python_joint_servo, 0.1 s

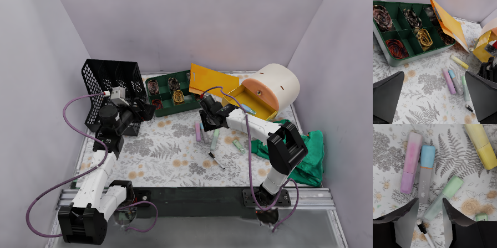R joints 40 99 71 -34 11 20, 319 -70 94, 50 15 -86, 30 -95 1, 34. L joints -4 51 39 0 20 -27, 320 211 258, 90 -39 -18, -26 -83 49, 90. Camera -185 24 955, 52 2 -86, 0 -100 -2
right.servo_j([0.692, 1.724, 1.246, -0.587, 0.193, 0.343])
right.gripper.move(0.034)
left.servo_j([-0.072, 0.899, 0.687, 0.009, 0.345, -0.464])
left.gripper.move(0.090)

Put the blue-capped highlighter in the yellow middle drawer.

right.servo_j([0.743, 1.805, 1.176, -0.463, 0.256, 0.516])
